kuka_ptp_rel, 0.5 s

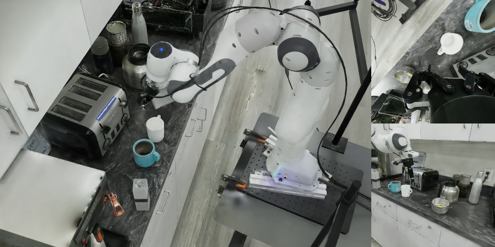R joints -11 0 21 -133 -15 144 52, 547 76 144, 20 -12 -97, 54 84 1, 86. Camera -20 952 1315, 27 -56 -78, -90 -44 0

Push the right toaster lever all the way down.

PTP_REL {A1 1.48, A2 3.32, A3 1.96, A4 8.30, A5 3.27, A6 1.65, A7 -22.85}
GRIP(16.8)
